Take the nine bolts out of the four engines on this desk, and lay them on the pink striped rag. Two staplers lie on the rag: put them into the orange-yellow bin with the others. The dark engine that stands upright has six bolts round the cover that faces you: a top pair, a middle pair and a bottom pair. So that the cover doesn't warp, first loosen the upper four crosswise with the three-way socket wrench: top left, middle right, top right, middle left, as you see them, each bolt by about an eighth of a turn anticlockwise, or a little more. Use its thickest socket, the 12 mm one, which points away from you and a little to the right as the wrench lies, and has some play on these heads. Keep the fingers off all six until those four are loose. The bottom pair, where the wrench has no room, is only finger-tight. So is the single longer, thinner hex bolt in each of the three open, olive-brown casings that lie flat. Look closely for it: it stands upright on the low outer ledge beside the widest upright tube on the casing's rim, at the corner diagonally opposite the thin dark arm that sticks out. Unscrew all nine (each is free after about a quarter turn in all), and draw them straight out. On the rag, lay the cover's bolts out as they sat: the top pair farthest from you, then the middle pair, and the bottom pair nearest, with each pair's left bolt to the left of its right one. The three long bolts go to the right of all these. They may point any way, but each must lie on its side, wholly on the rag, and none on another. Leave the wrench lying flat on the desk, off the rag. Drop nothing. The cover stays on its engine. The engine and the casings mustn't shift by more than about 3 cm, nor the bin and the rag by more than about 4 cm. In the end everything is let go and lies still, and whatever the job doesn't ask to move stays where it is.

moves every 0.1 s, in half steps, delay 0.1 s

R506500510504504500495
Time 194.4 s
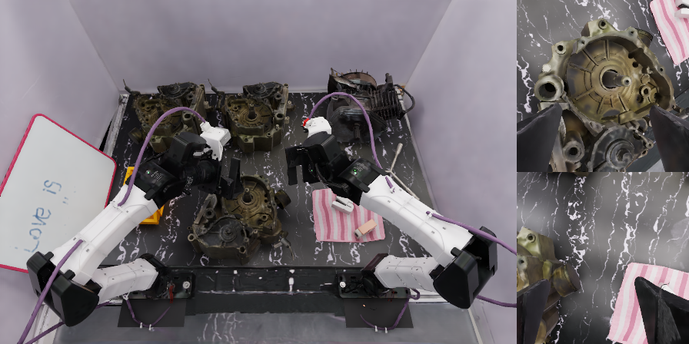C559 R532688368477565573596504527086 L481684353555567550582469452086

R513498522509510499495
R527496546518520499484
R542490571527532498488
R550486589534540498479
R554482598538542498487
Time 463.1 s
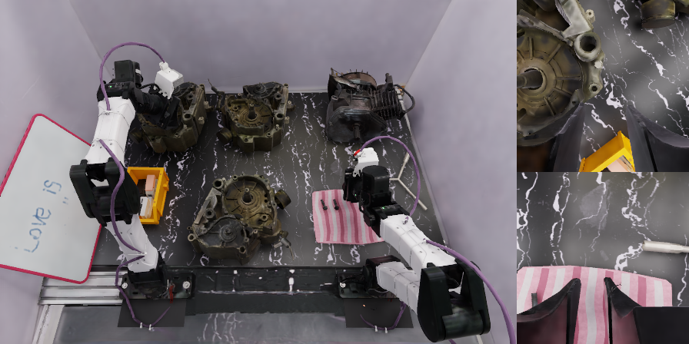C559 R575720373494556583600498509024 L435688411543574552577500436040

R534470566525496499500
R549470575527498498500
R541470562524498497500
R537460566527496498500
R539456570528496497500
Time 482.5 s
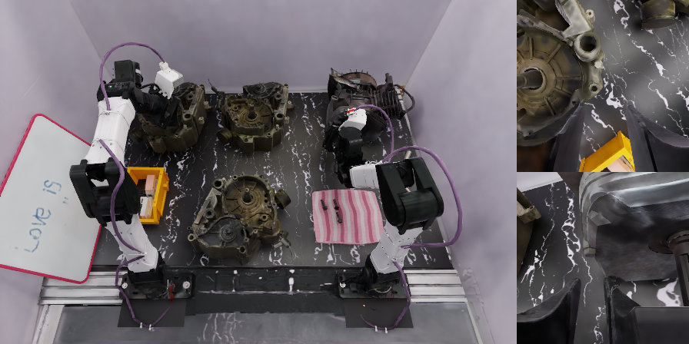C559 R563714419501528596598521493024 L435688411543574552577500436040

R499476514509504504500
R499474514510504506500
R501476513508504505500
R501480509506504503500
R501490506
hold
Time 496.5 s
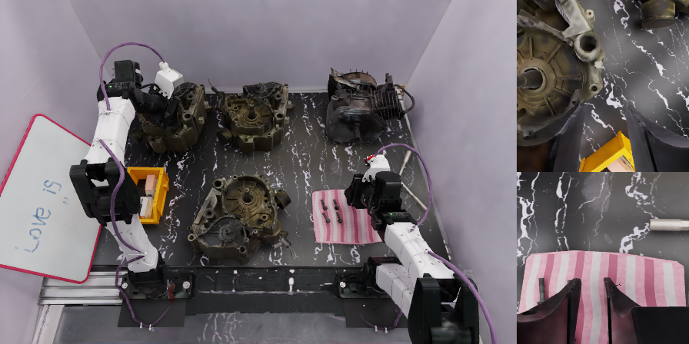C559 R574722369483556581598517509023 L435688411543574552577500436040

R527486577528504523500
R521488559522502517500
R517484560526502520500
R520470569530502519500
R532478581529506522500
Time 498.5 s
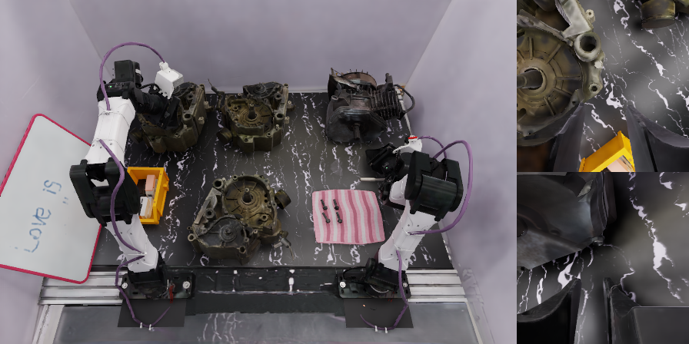C559 R600728409497526597585552489023 L435688411543574552577500436040

R503492528511498498500
R501494525509498499500
R500496523509498499500
R498496524509498499500
R499496526508498498500
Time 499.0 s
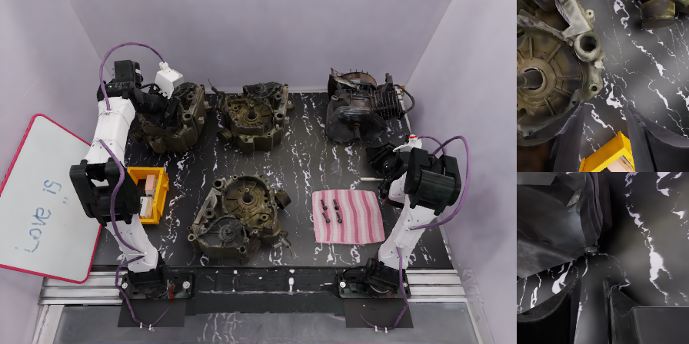C559 R601730412498524597584553489023 L435688411543574552577500436040

R500492523508498498500
R497488518508496498500
R495486515508496498500
R494486513506496499500
R494486513506496499500
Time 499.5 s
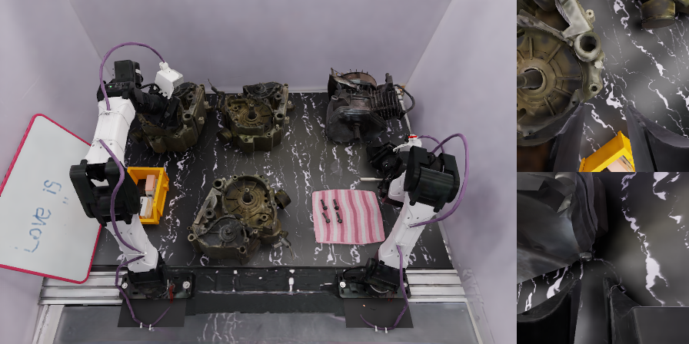C559 R602731413498524597584552489023 L435688411543574552577500436040

R494486513506496499500
R494488510506496499500
R493494504
R494498501
R493500500
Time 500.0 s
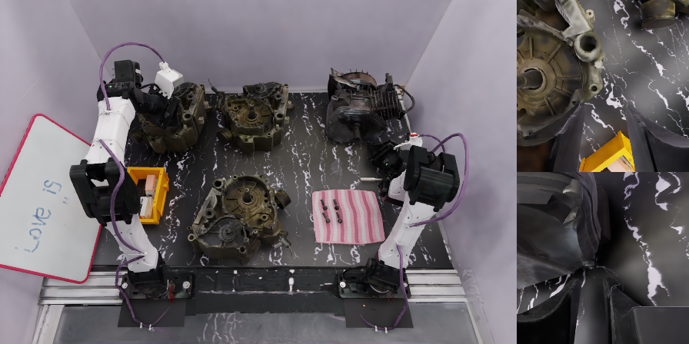C559 R603729415498521598585552490023 L435688411543574552577500436040

R493500500
R496500500
hold
hold
hold
hold
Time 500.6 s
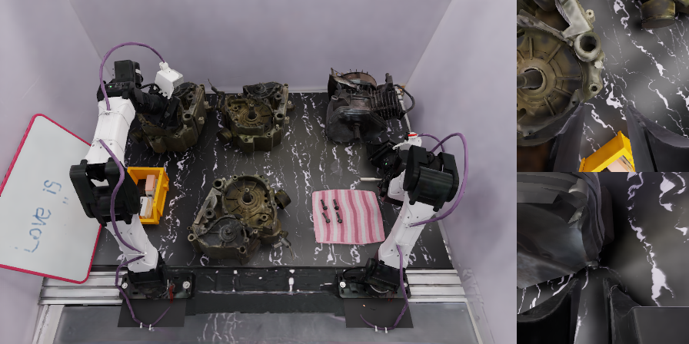C559 R602729415497520598585552491023 L435688411543574552577500436040

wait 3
R501502502
R502502503
R501502506
R502502508
R502502508
R502504508
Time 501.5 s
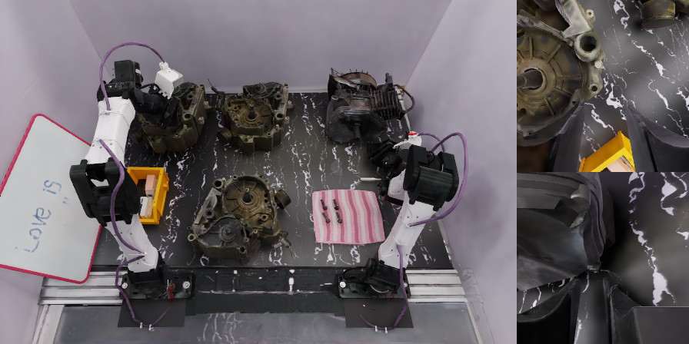C559 R602728417497519598585552492023 L435688411543574552577500436040

R500508507
R500510507
R500510507
R500510507
R500508507
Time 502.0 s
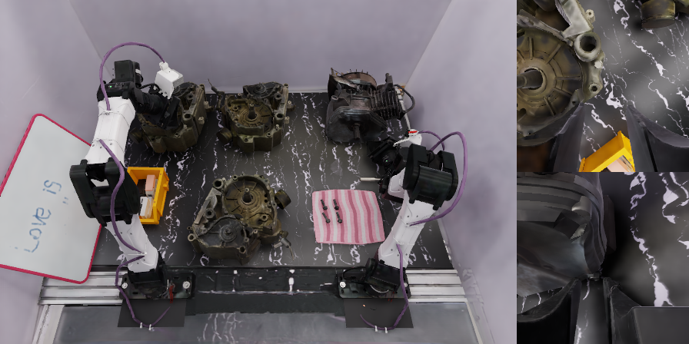C559 R602728418497519598585552493023 L435688411543574552577500436040

R500510507
R500510504
R502510503
R502510503
R501510502
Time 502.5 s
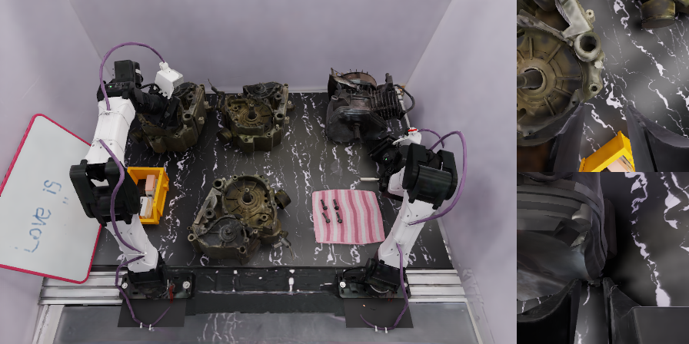C559 R602728420497519598585552493023 L435688411543574552577500436040

R501510502
R500510500
R500508500
R501508497
R501508497
R502506499
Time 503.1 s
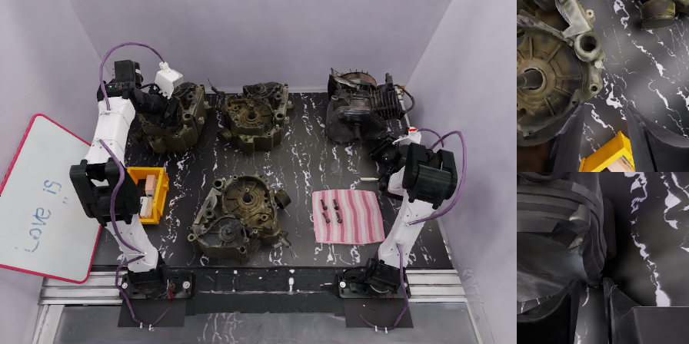C559 R602728420496520598585552493023 L435688411543574552577500436040

R502506499
hold
hold
hold
hold
R502500499500500500477
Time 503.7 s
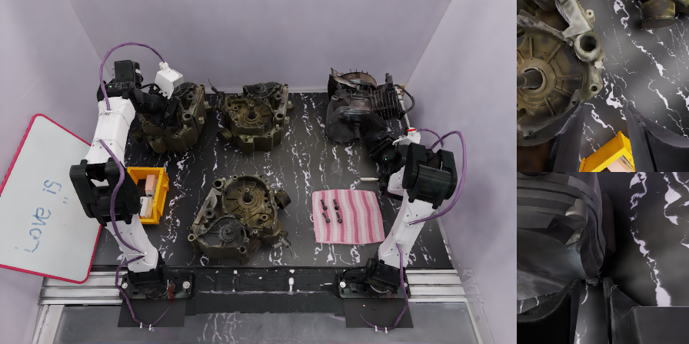C559 R602729420496521598585552492023 L435688411543574552577500436040

R503500501500500500477
R500500500500500500486
R503500501499500498491
R503500501499500498491
R503500501499500498491
R502500499498500489491
R500498500499502482491
R500500500497502467491
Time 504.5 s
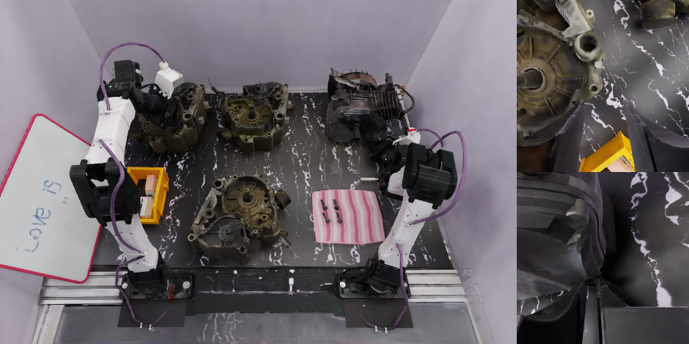C559 R602729420496521598585552493010 L435688411543574552577500436040

R500498500494502455491
R500498500494504443491
R500498500494504439491
R500500500494504439491
R500500500494504439491
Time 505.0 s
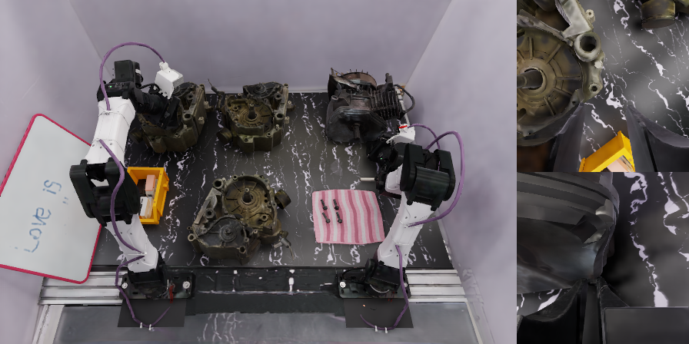C559 R601729420502524597596526492011 L435688411543574552577500436040

R500500500494504439491
R500500500495504436491
R500500500493504437491
R500500500493502437491
R500498500494502443491
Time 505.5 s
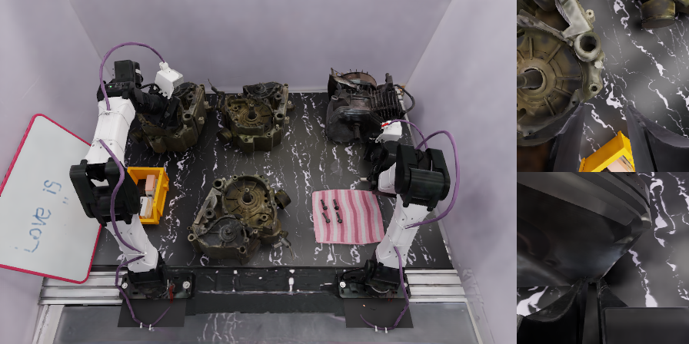C559 R601729420510524596599496490010 L435688411543574552577500436040

R500498500495500452491
R500498500496500465491
R502500499498500478491
R502498499500498488491
R502500499500498493491
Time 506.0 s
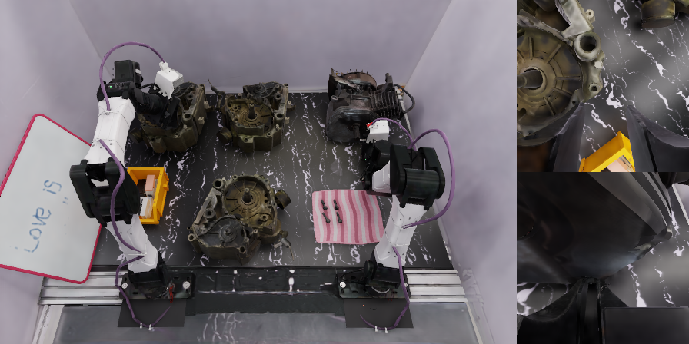C559 R601729420515525596597477491010 L435688411543574552577500436040

hold
R502498499501500497514
R500498500501500497512
R502498499502500499511
hold
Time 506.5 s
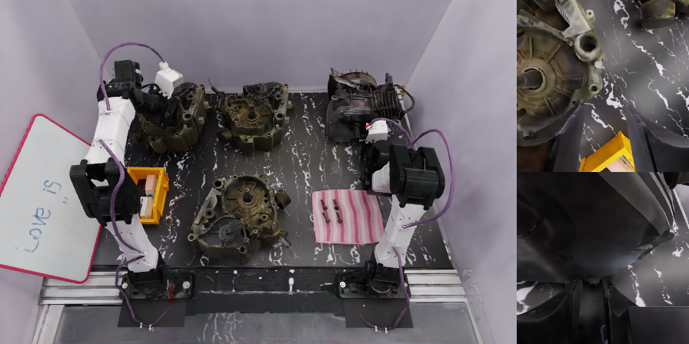C559 R601730420515525596596475491022 L435688411543574552577500436040

hold
R500496500
R501496495502500508500
R501498490503500517500
R500500481503500528500
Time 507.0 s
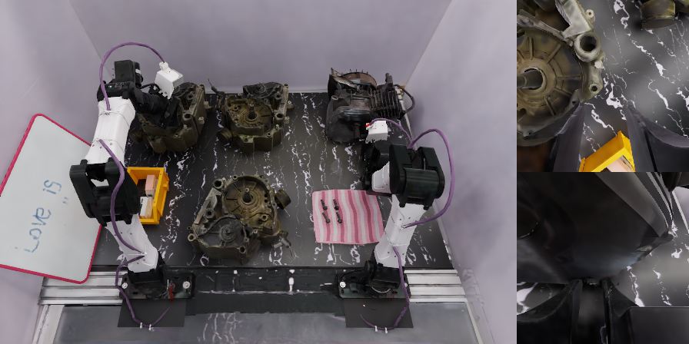C559 R601729420515524596597476491022 L435688411543574552577500436040

R499500475504498537500
R498500473504498537500
R495494480505496544500
R491484489508496549500
R491480493509494555500
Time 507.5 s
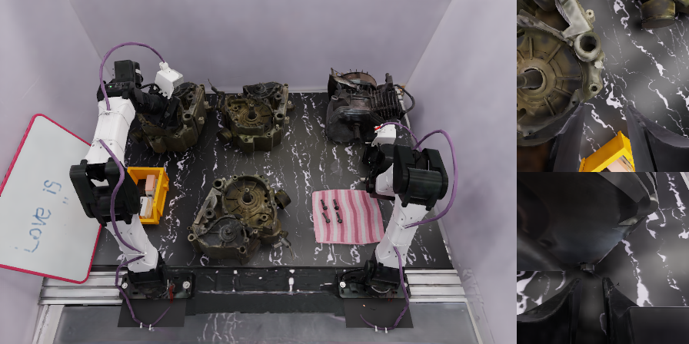C559 R602732417512526596599495489022 L435688411543574552577500436040

R491480493510494557500
R490480494510494557500
R488482495510494559500
R486486496510494559500
R488490495508494560500
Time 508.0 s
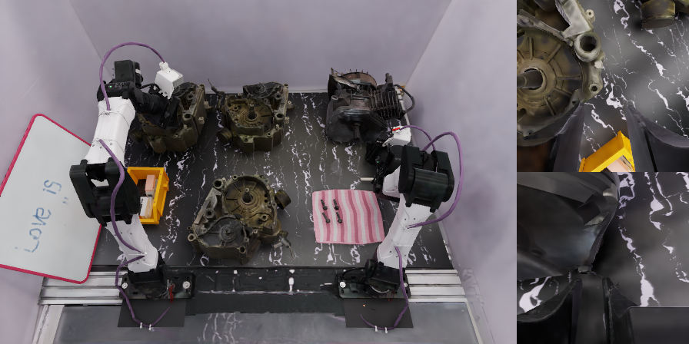C559 R603730417505524597596526489022 L435688411543574552577500436040

R489496497505494560500
R489500497505492560500
R490496499507492559500
R491490501509494558500
R490486503508494553500
